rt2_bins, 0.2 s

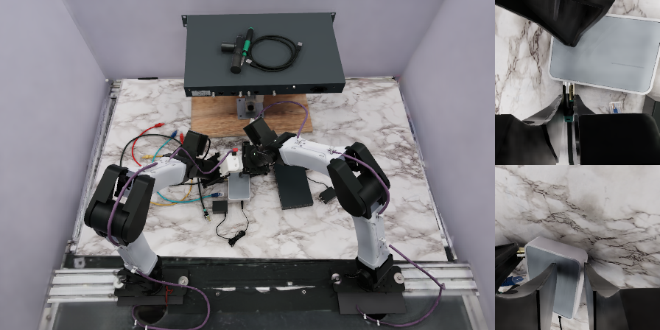R 337 31 32, 30 39 -87, 12 -92 -37, 30. L 321 114 30, 23 -65 -73, -97 -18 -15, 12. Camera -156 40 965, 49 -1 -87, -2 -100 0

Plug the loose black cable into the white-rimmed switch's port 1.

0 128 128 128 128 128 128 173 126 126 128 116 124 108 255
